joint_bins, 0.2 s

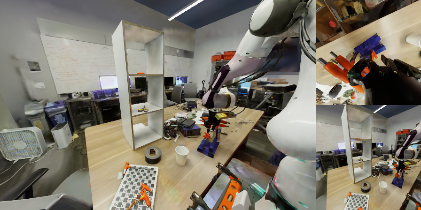R joints -34 12 -3 -142 2 159 -19, 396 -303 195, 5 -5 -100, 35 94 -3, 37. Camera 74 430 602, 78 -56 -28, -58 -81 -1

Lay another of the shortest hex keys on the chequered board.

127 128 129 127 127 129 129 117
